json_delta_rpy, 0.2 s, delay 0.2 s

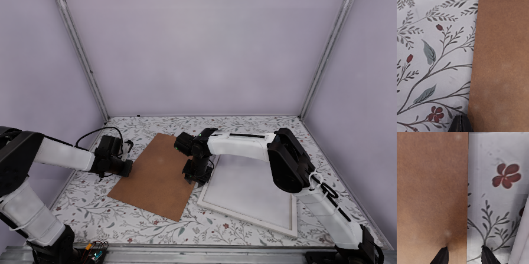R 274 36 16, 6 17 -98, -31 -93 -18, 30. L 355 334 14, 60 -4 -80, -21 -97 -11, 0. Camera -179 3 650, 77 2 -63, 2 -100 -2

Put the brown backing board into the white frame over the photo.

{"right": {"grip": 0.33}, "left": {"position": {"x": 0.3, "y": 0.2, "z": 0.0}, "rotation": {"roll": 0.2, "pitch": 0.0, "yaw": 0.0}}}
